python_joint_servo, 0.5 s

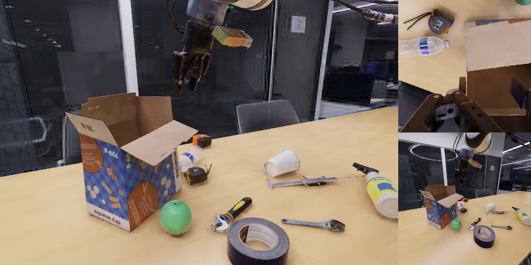R joints -45 23 74 -95 -24 122 -2, 664 219 340, 31 18 -93, -55 83 -2, 60. Camera 62 437 408, 88 -37 -29, -40 -92 -2
arm.servo_j([-0.793, 0.400, 1.290, -1.660, -0.423, 2.137, -0.035])
arm.gripper.move(0.060)

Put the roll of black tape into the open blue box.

arm.servo_j([-0.387, 0.667, 1.049, -1.209, -0.590, 1.966, 0.009])
